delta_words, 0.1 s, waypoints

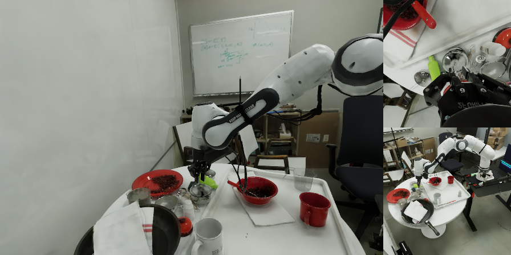R 8 419 727, -9 99 11, -73 1 -68, 27. Camera 512, -2 24 97, 100 7 0

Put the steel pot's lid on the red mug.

R left 2 down 34 away 6 tipaway 0 open 1
